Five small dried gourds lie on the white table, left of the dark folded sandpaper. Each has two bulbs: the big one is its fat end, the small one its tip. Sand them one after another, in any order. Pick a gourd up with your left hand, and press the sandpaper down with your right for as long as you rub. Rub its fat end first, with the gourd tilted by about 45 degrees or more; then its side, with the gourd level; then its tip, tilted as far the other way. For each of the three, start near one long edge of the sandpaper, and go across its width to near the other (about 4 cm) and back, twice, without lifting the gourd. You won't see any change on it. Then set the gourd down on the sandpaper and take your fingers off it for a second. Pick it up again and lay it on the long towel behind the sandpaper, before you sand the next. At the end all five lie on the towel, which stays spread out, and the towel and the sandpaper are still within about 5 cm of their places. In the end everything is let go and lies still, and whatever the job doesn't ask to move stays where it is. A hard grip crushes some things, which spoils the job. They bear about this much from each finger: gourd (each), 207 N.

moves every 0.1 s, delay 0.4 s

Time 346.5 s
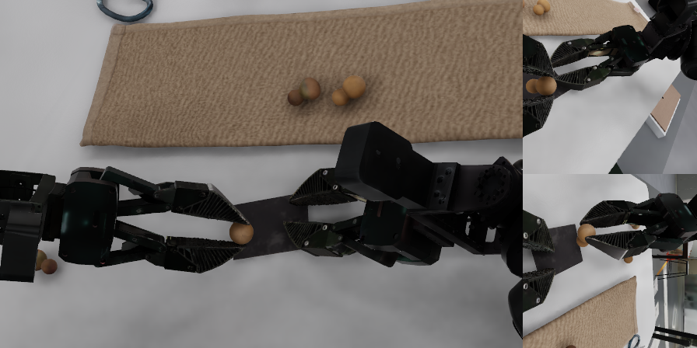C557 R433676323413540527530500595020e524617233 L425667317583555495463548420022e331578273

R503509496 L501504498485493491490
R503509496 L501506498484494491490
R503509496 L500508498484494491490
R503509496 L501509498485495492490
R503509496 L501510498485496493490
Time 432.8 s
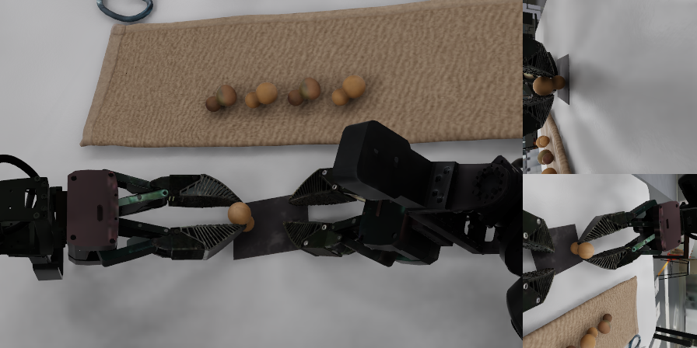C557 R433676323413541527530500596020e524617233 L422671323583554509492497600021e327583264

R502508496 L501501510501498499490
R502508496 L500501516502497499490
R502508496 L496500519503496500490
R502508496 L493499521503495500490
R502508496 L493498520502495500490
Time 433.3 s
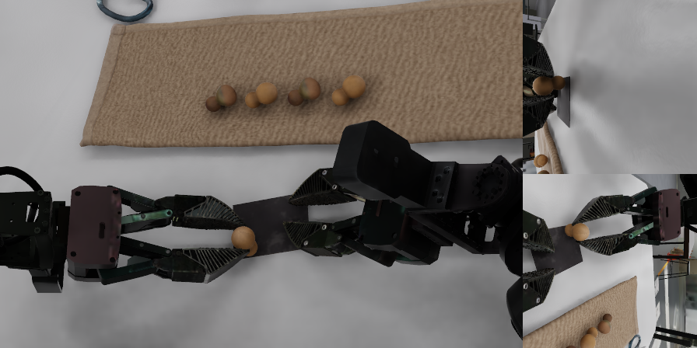C557 R433676323413541527530500596020e524617233 L424671317583555504496499600022e326582263

R502508496 L495498519502496499490
R502508496 L496498519503496499490
R502508496 L500499506501499500490
R502508496 L505501491499503500490
R502508496 L506500484498504500490
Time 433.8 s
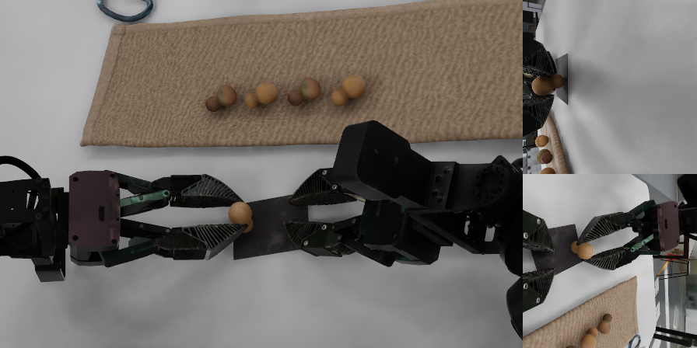C557 R433676323413541527530500596020e524617233 L422672325584554511490497599021e328583264

R502508496 L505500481498504500490
R502508496 L504500482498504501490
R502508496 L504501485498504501490
R502508496 L506502488498503500490
R502508496 L505501491
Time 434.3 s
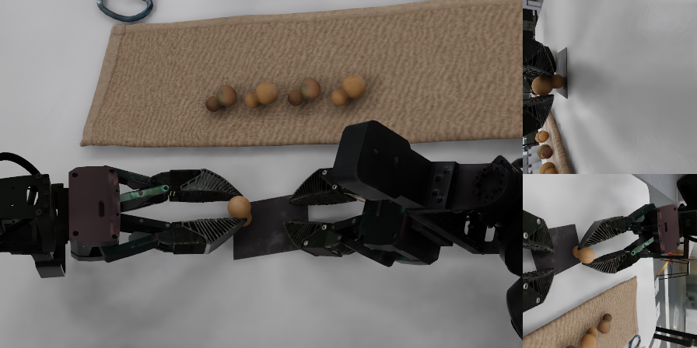C557 R433676323413541527530500596020e524617233 L422672325583554511490496599021e328583264

R502508496 L504500489498503500490
R502508496 L504500486498503500490
R502508496 L501499489498502500490
R502508496 L502500489498503499490
R502508496 L503500493
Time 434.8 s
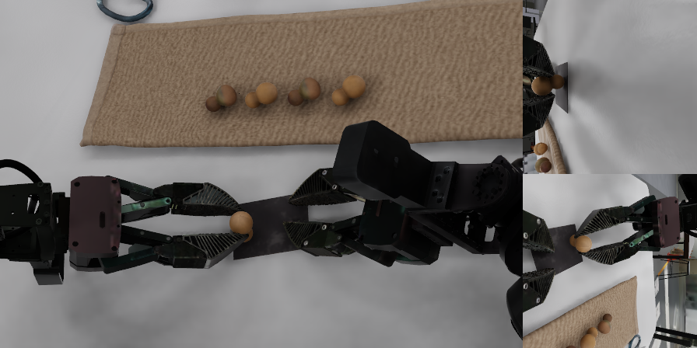C557 R433676323413541527530500596020e524617233 L423672321583555507493498600021e327582264

R502508496 L502500497
R502508496 L502499498
R502508496 L502499498
R502508496 L502499498
R502508496 L500500500
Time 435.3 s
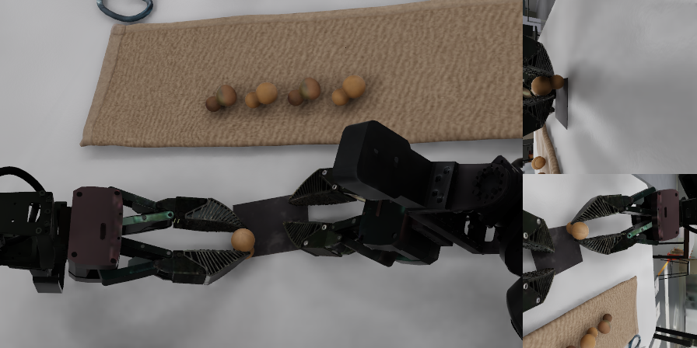C557 R433676323413541527530500596020e524617233 L423672317583555503497500600021e327582264

R502508496 L500500500
R502508496
R502508496
R502508496
R502508496
R502508496
R502508496
R502508496
R502508496
R502508496
R502508496
R502508496 L500494502499499508490
R502508496 L500487503497498515490
R502508496 L501486504498499517490
R502508496 L505486507499499516490
R502508496 L505490507499499516490
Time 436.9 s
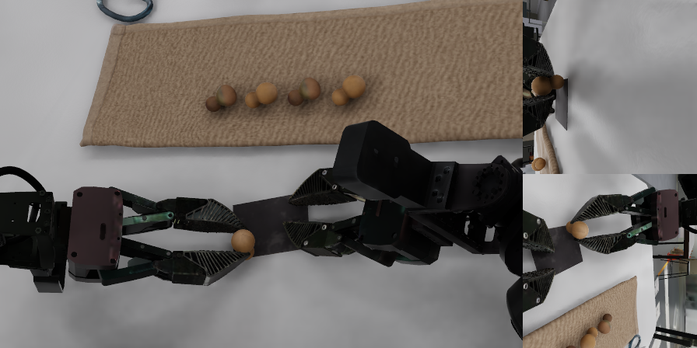C557 R433676323413541527530500596020e524617233 L423672316582557502497501600021e327582264

R502508496 L506492508499499516490
R502508496 L506494507498498516490
R502508496 L506494508499498515490
R502508496 L505495507499499515490
R502508496 L505496507499499516490
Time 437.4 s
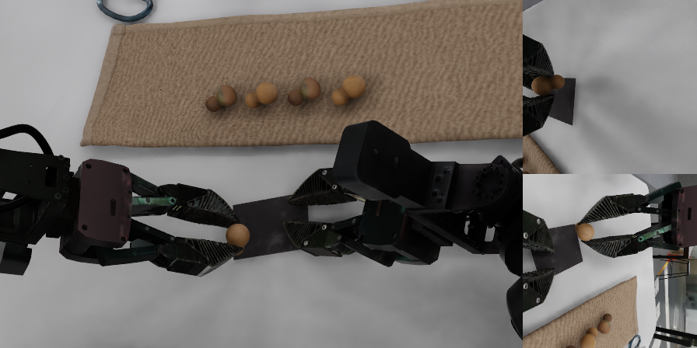C557 R433676323413541527530500596020e524617233 L422670317559581501492505600021e327576270

R502508496 L505498507499498516490
R502508496 L504499507499498516490
R502508496 L503501507499498516490
R502508496 L504503507500498514490
R502508496 L503503505500498510490
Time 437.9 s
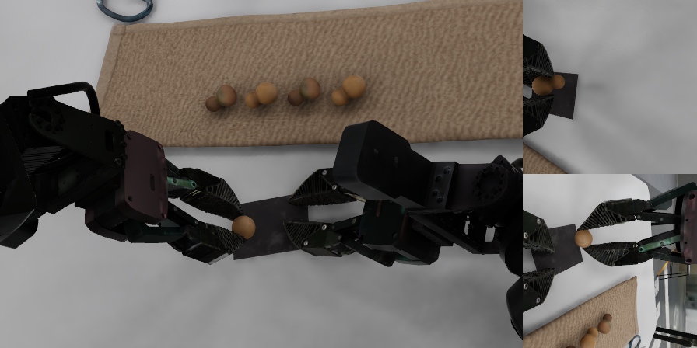C557 R433676323413541527530500596020e524617233 L423671319531595500487505599021e340578283

R502508496 L501503503500498509490e527495515
R502508496 L500504503500498511490e531494516
R502508496 L501503504499498511490
R502508496 L502501502500499506529
R502508496 L499498504501500502529
